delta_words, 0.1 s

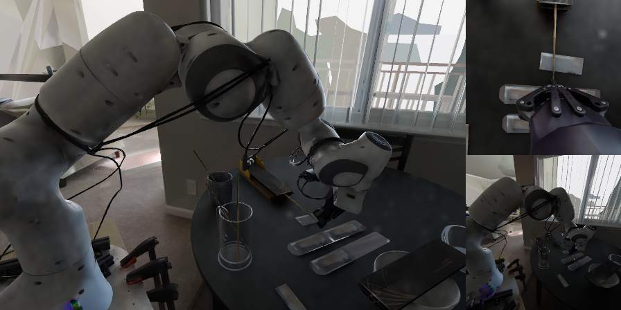R 285 535 700, -18 93 31, 89 1 46, 0. Camera 562, 0 39 92, 100 -1 0

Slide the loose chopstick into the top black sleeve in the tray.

R left 9 away 16 tipright 1 close 1
